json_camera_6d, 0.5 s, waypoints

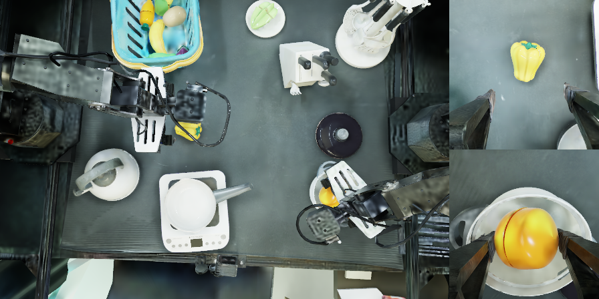R 249 107 652, -10 16 98, -50 -86 9, 57. L -111 -60 604, 29 11 95, -4 99 -10, 70. Camera 706, 0 -10 -99
{"right": {"position": [0.249, 0.107, 0.652], "rotation": [-0.858, 0.487, -0.164, -0.504, -0.859, 0.089], "gripper": 0.057}, "left": {"position": [-0.111, -0.060, 0.604], "rotation": [0.956, 0.008, -0.294, -0.040, 0.994, -0.102], "gripper": 0.070}}

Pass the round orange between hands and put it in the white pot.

{"right": {"position": [0.253, 0.104, 0.656], "rotation": [-0.863, 0.483, -0.148, -0.498, -0.863, 0.090], "gripper": 0.046}, "left": {"position": [-0.111, -0.061, 0.604], "rotation": [0.956, 0.013, -0.293, -0.044, 0.994, -0.099], "gripper": 0.070}}
